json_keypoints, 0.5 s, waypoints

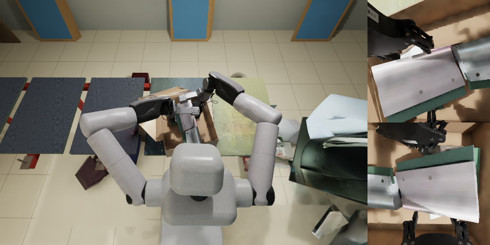R 505 -8 109, -3 26 -96, 98 21 3, 66. L 459 118 109, 32 -7 -94, -95 -2 -32, 0. Camera -112 46 1099, 48 1 -88, 1 -100 -1
{"right": {"points": [509.0, -38.9, 224.8, 463.5, -16.7, 107.9, 547.0, 1.5, 110.1]}, "left": {"points": [420.4, 126.1, 222.0, 449.8, 117.4, 105.6, 468.8, 117.7, 112.1]}}

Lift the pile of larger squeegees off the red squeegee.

{"right": {"points": [520.9, -17.4, 210.3, 473.2, 6.1, 94.8, 555.0, 25.8, 95.7]}, "left": {"points": [443.6, 131.6, 215.3, 475.0, 121.2, 99.5, 493.8, 121.3, 106.3]}}
